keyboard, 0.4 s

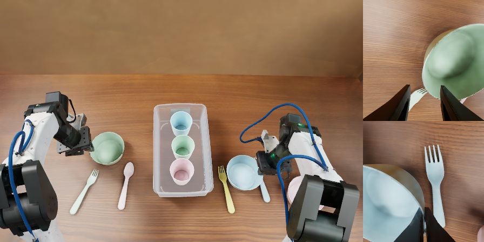R 279 874 286, -21 98 -6, 98 21 4, 4. L -295 859 352, 20 98 2, 96 -20 22, 35. Camera 933, 2 88 48, 100 -2 0

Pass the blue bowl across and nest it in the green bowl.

R> a65 r89 s12 q6 x4 L> d61 r69 s53 k1 e4
